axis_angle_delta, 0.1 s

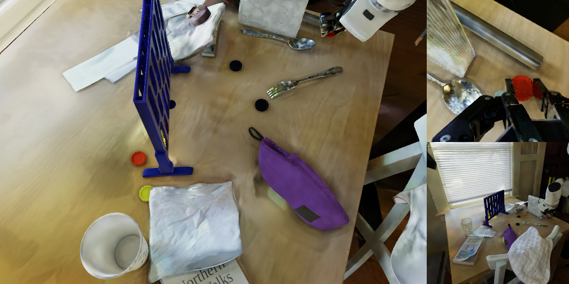R 415 -101 36, 13 -47 -87, -97 -24 -2, 29. Camera 657 484 531, 4 -45 -89, -100 -9 0

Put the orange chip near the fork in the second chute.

position: 1.0 1.3 3.5; rotation: 0.63 -0.39 -0.68 11.0; gripper: 0.0
